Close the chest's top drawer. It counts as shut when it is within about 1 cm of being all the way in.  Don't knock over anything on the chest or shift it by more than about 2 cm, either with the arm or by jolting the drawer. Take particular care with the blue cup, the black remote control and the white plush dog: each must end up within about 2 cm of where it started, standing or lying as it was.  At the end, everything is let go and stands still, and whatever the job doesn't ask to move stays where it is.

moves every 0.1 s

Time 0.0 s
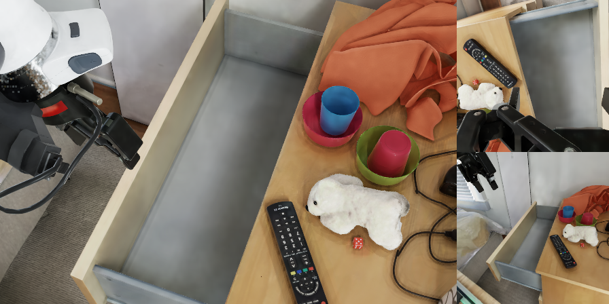C557 R461656349526597501418521553088e372580253

R498508510499500498460
R495516519497499497460
R493525529496499495460
R493532536495499494460
R494535539494499494460
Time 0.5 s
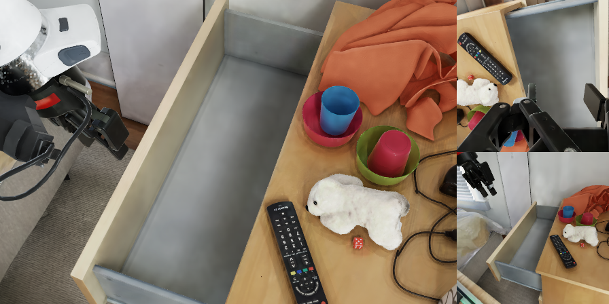C557 R458662356530595500418526551052e373577257

R498528530495499495460
R499528531494499495460
R499527532494499494464
R498529537494499493474
R499524533495500494483
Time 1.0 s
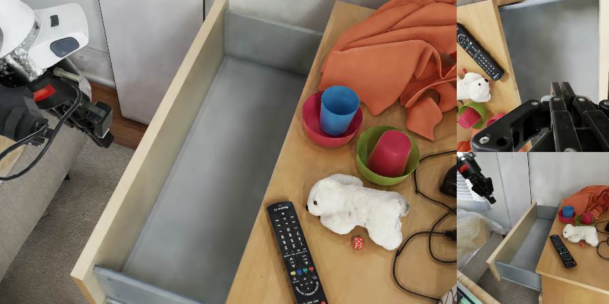C557 R454673366537593495419535547004e379571269

R500525535495500495493
R502527537495500494500
R502530541494499494500
R502526536495500495500
R501529537495500496500
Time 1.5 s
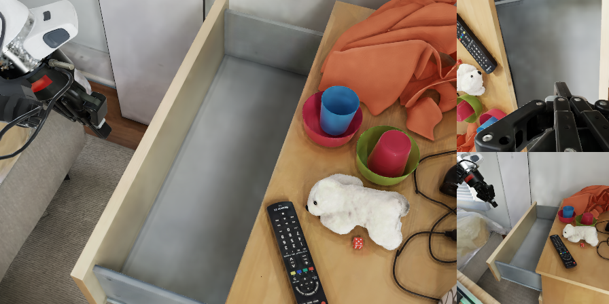C557 R452682376544589490421543544001e385566284

R501530539495500495500
R499534542495499495500
R499529537496499496500
R498532537496500497500
R499533538496500496500
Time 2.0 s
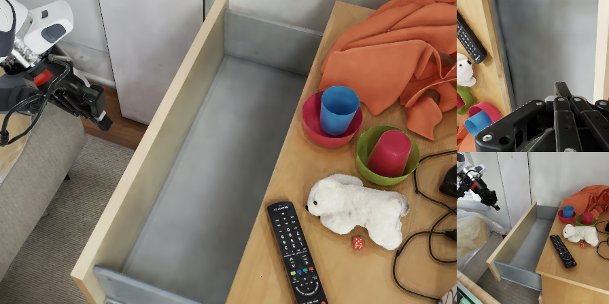C557 R449692387550586488423550539001e396565301

R499535539495500495500
R499530534495501496500
R499532534495501496500
R499534536494501495500
R498537538494500493500
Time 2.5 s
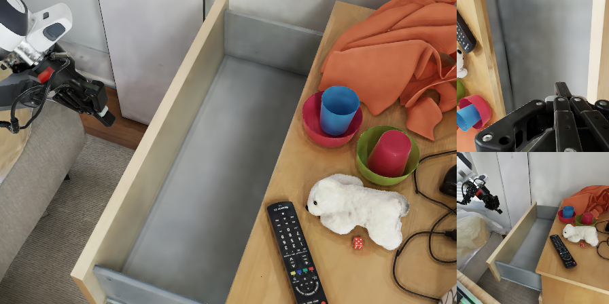C557 R448703397556582485426557535001e410569318

R497533533495500495500
R496536534495500495500
R498537534495500494500
R499539536494500493500
R499534530495501494500
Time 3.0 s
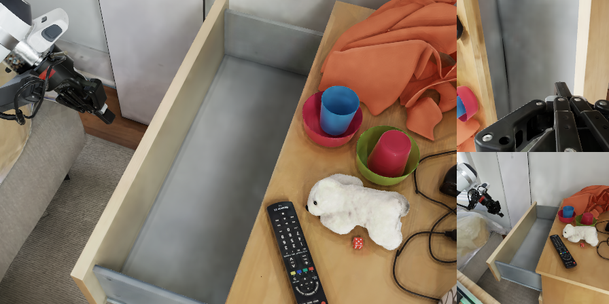C557 R445713405560578482429563531001e419578333

R499537530495501494500
R501539530495500493500
R501542532495500492500
R501536528496500493500
R500539527496500493500
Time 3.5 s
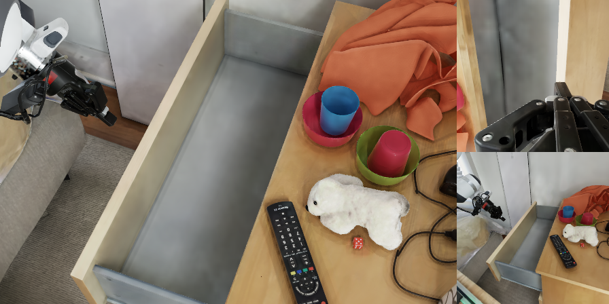C557 R442728414565572478432569526001e422592349

R501541526495500492500
R502544527495499491500
R502537523496500493500
R503540521497500494500
R505542519498501495500
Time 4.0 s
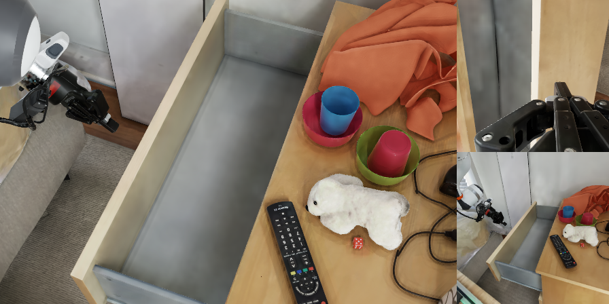C557 R441742420570568476436574522001e420607360

R507539518498501495500
R515540514499501495500
R521540511499500496500
R530531506500500497500
R535523502
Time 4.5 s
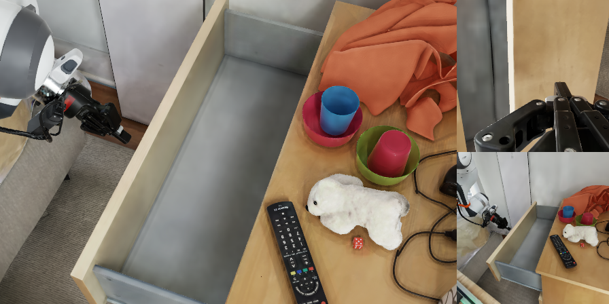C557 R446755421572565474439576520001e421618365

R538514500
R540508497
R543505494
R545503490
R540501489
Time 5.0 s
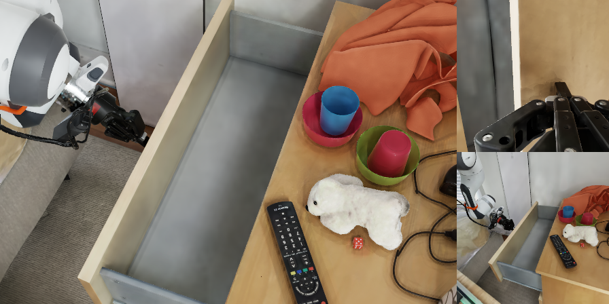C557 R459758419572565474439576522001e425619365

R544499486
R546497484
R545496484
R548495482
R550494481
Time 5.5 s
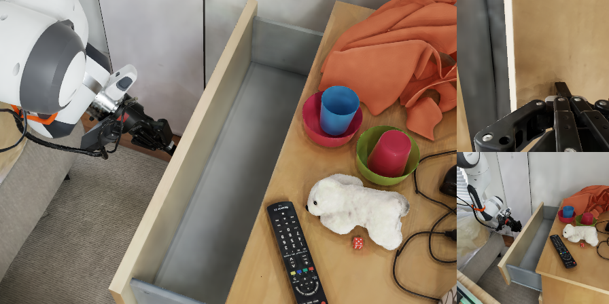C557 R474759414572564474440576523001e431618362

R552494481
R553494480
R553494480
R552494481
R552494481
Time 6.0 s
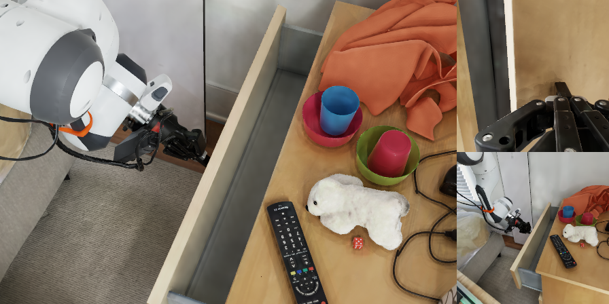C557 R492759408572565474440576523001e438617359

R551494481
R551494481
R550494482
R547494483
R543495486
